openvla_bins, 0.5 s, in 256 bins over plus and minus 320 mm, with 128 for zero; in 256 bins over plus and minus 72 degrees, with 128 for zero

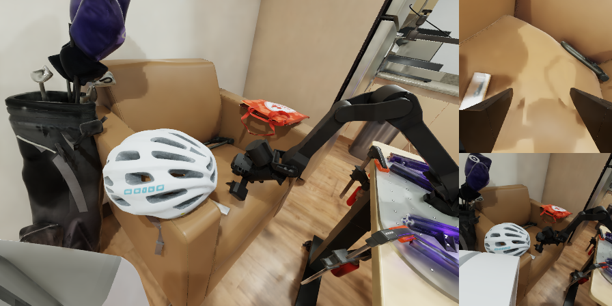R 13 83 677, -65 15 74, 39 -78 50, 77. Camera 343, 14 -80 -58

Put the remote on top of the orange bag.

112 155 114 106 130 141 229
